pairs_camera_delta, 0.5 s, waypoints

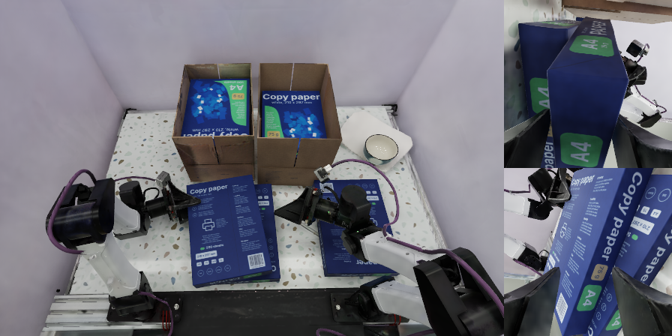R 84 116 771, -88 -26 39, 38 9 92, 59. L -171 118 857, 92 -26 30, 8 -62 -78, 63. Camera 851, -2 -54 -84

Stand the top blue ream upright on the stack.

R: position x=-26 y=+0 z=-26 rotation rx=+3.6 ry=-22.0 rz=-13.0 grip=+28 | L: position x=+0 y=-11 z=+4 rotation rx=+2.8 ry=-2.5 rz=-1.1 grip=-51
